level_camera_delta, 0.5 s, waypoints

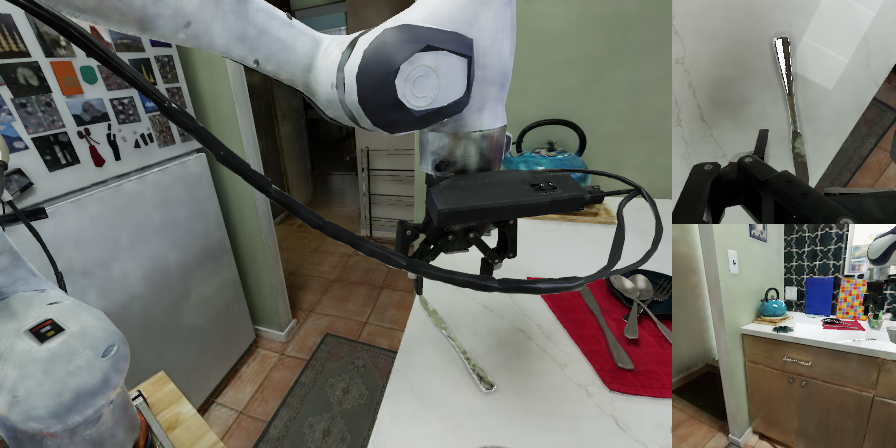R 130 283 370, 0 100 -1, -100 0 -5, 88. Camera 410, -4 42 91, 100 10 0

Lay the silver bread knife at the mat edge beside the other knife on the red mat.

R512499502501497499500
